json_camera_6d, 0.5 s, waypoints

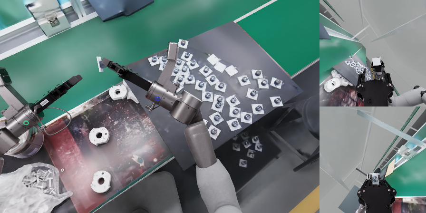R -147 -123 573, -87 -49 -10, -2 -17 99, 19. L -241 -76 583, 79 -62 3, 20 21 -96, 59. Camera 785, 1 -38 -93
{"right": {"position": [-0.147, -0.123, 0.573], "rotation": [0.497, -0.857, -0.135, -0.019, -0.167, 0.986], "gripper": 0.019}, "left": {"position": [-0.241, -0.076, 0.583], "rotation": [-0.583, -0.757, -0.294, 0.203, 0.215, -0.955], "gripper": 0.059}}

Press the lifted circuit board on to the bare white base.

{"right": {"position": [-0.160, -0.119, 0.565], "rotation": [0.528, -0.844, -0.091, -0.060, -0.144, 0.988], "gripper": 0.000}, "left": {"position": [-0.242, -0.092, 0.566], "rotation": [-0.693, -0.693, -0.201, 0.127, 0.157, -0.979], "gripper": 0.058}}
